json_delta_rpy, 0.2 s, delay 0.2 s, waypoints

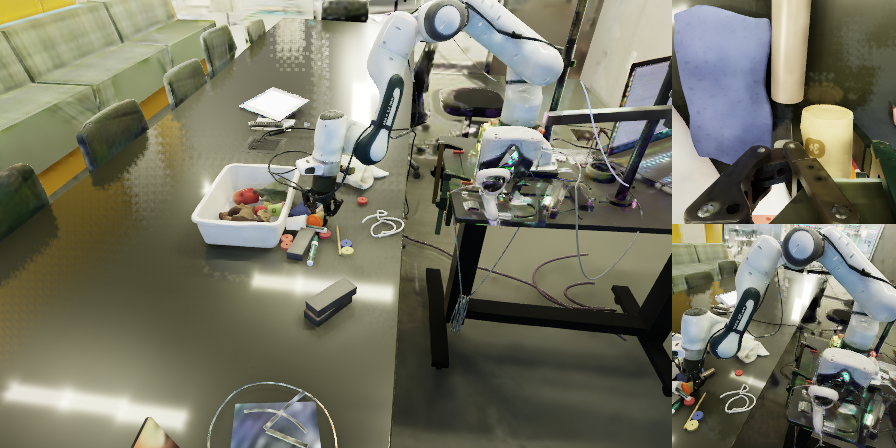R 608 282 23, 11 11 -99, -95 32 -7, 41. Camera 386 1437 833, 12 -81 -58, -99 -14 0

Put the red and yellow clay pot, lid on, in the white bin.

{"arm": {"position": {"x": 1.6, "y": -11.9, "z": 103.7}, "rotation": {"roll": 2.4, "pitch": -0.8, "yaw": -21.5}, "grip": 0.02}}
